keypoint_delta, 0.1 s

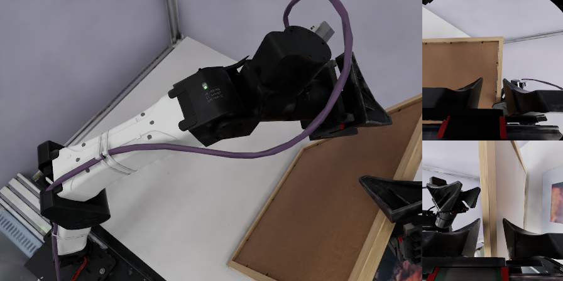R 239 385 107, -10 46 88, 44 81 -38, 58. L 235 356 215, 92 31 23, 36 -91 -21, 55. Camera 756, 0 89 45, 100 0 0

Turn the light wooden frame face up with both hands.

R507492498500460506492479520 L500500500501496499499504501
